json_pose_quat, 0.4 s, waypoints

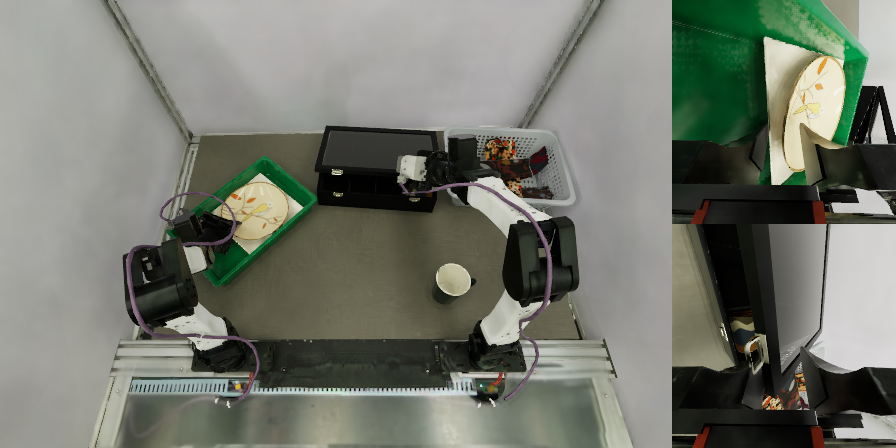R 472 -211 150, 65 41 -64, 73 -12 67, 48. L 356 353 33, 79 -3 -62, 53 -47 71, 45. Camera -147 12 958, 49 3 -87, 0 -100 -4
{"right": {"position": [0.472, -0.211, 0.150], "rotation": [0.103, 0.625, 0.655, 0.412], "gripper": 0.048}, "left": {"position": [0.356, 0.353, 0.033], "rotation": [0.238, 0.773, 0.459, 0.367], "gripper": 0.045}}

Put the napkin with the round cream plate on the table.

{"right": {"position": [0.458, -0.215, 0.130], "rotation": [0.225, 0.597, 0.632, 0.440]}, "left": {"position": [0.360, 0.354, 0.034], "rotation": [0.233, 0.773, 0.457, 0.373], "gripper": 0.000}}
